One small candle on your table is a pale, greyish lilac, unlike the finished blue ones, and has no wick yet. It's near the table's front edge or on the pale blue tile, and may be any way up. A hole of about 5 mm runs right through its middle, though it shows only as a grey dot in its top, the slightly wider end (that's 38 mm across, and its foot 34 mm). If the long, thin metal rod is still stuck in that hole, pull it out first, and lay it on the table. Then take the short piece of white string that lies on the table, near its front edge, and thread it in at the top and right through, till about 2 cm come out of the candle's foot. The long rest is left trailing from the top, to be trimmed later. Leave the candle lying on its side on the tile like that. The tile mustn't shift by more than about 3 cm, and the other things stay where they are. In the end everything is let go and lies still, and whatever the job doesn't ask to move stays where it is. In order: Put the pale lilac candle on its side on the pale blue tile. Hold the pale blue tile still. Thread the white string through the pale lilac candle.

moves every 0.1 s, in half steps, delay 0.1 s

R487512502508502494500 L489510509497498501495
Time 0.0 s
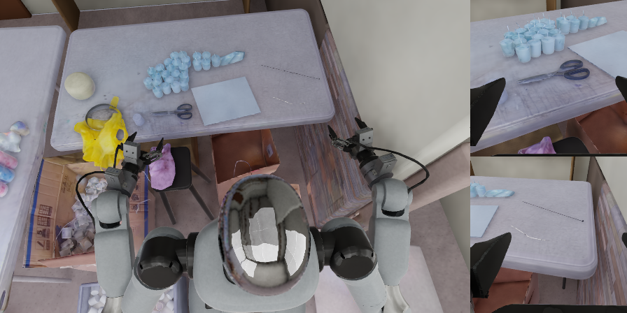C569 R588724369472524593596500529099e602740214 L424732361522529593597501477099e416742208

R473524506517502487500 L475522517493498502495
R451542507521502482493e471492467 L459536526489496502488e439470519
R441550512524504479493e472496476 L449544533487494502490e425458523
R430554519518502479491 L437560538482494502483
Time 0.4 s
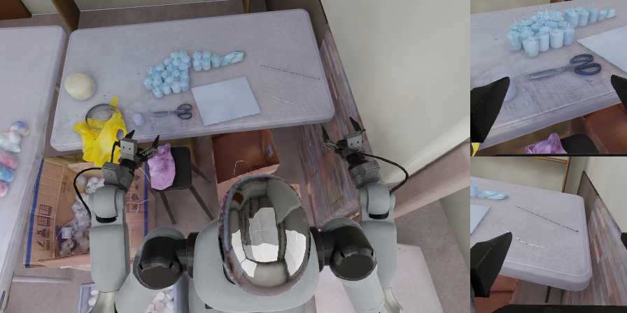C569 R583728371477513597596483524096e598740211 L418736365519534592598501479090e409739212

R428550524513502479494 L428566543480494502487
R430536533510502478492 L430558544482492502484e429460546
R430534537505502479494 L438552540484492503489e430448539
R435524541500500481492 L452544528486496504489
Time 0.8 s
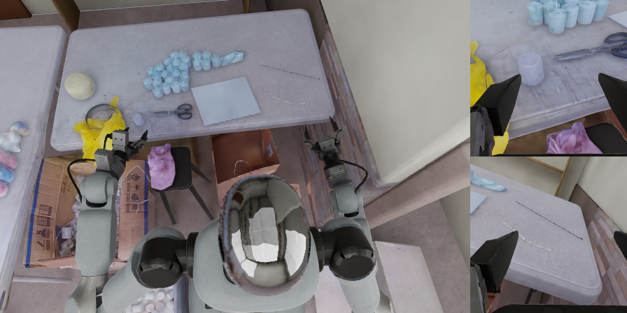C569 R570737376482507598591464519087e596743214 L406747374515545588599500483071e395733220

R436524544496498482494 L463536521489496501493
R445514545496498482493 L479518512e467460510
R449512544493498485495 L492508504e466448499
R463508534493498489495 L497506497
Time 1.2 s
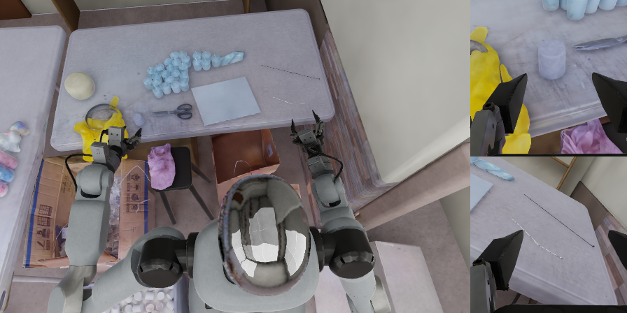C569 R559741385484513598586453521079e597750225 L400753378513550585599500486062e388726225

R471504524494496492500 L497504497
R485504512498498495500 Le486474497
R494500504 Le486476497
hold
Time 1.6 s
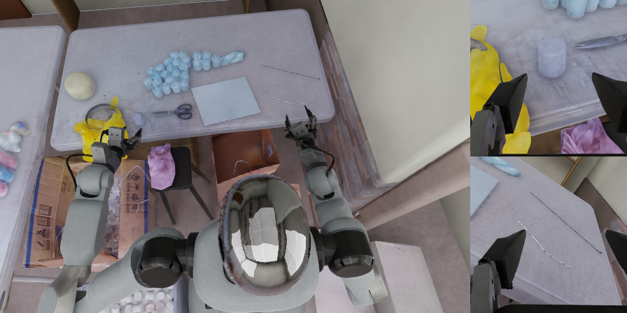C569 R554742389483516597583449523075e597753233 L400753377513551585599500485062e385721224

hold
hold
hold
hold
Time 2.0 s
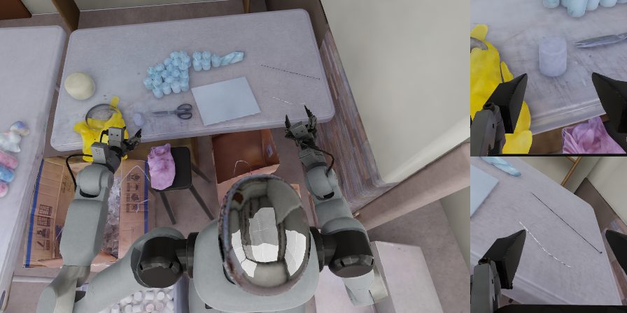C569 R554742389483516597583449523075e597753233 L400753377512551585599500486062e385720224

hold
hold
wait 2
R490502509496498499500 L501508517
R483504519493496496500 L499518534
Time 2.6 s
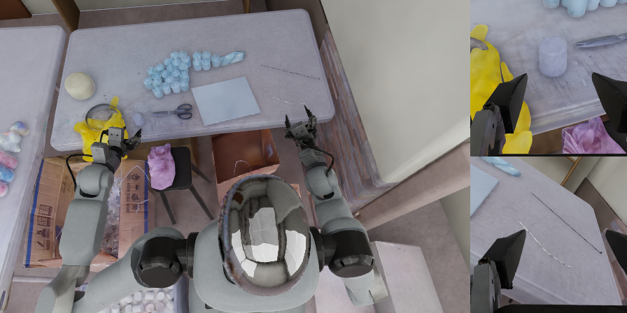C569 R554743389483517597583449524075e598753235 L400753378512551585599500486062e384719225

R474506533492494491494 L499524540500502500495e469470542
R467508540491492490494 L499526540500500500495e466462543
R466510543488490492492 L499526534
R467510546486488491495e499512582 L505524529
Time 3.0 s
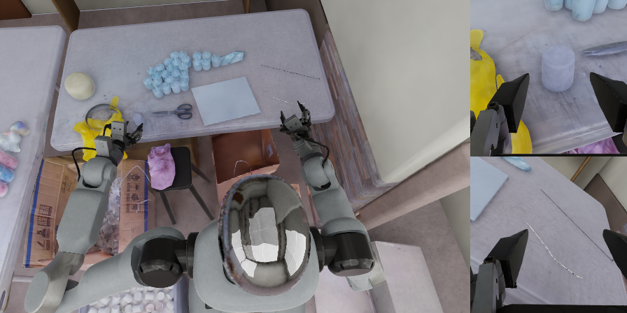C569 R549745396480525595579447531070e599755246 L400757386512550586599500485058e379715233

R471510547486486491493e499508584 L503518528
R473508548485486493495 L503516528e488490534
R477510549484484492492 L502512518e488486521
R475508549481482494494 L501506504
